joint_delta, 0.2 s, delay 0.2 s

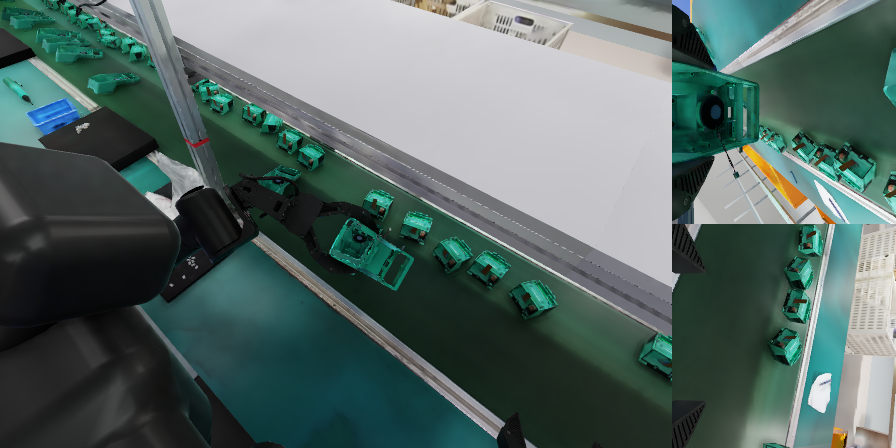R joints 26 -20 -51 -133 -9 51 61, 378 -461 143, 78 28 -56, 35 -94 1, 108. L joints -11 20 -28 -136 157 -34 61, 411 -65 206, 30 -88 -38, 86 8 50, 80. Camera 91 -263 764, 47 41 -78, 66 -76 0

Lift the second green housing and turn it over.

L498498497498503497500459
